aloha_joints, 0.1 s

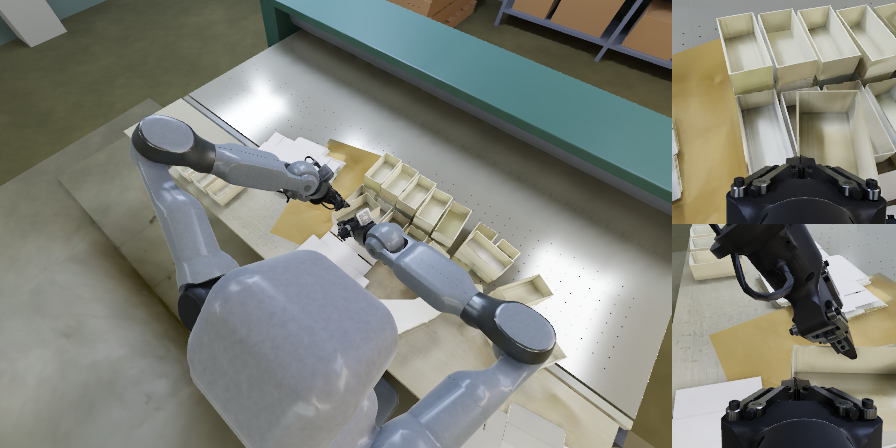R joints 28 76 -74 95 91 -31 6, 442 268 153, 17 69 -70, 98 -21 3, 3. L joints 99 34 -44 -110 -122 19 -13, 521 290 154, 54 -19 -82, -25 -97 6, 3. Camera 14 -103 1092, 39 34 -86, 67 -75 0
[1.731, 0.601, -0.770, -1.928, -2.129, 0.336, -0.228, 0.03, 0.495, 1.321, -1.289, 1.656, 1.592, -0.543, 0.098, 0.03]

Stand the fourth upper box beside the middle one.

[1.730, 0.600, -0.769, -1.929, -2.128, 0.333, -0.232, 0.00, 0.499, 1.317, -1.287, 1.660, 1.596, -0.548, 0.094, 0.27]
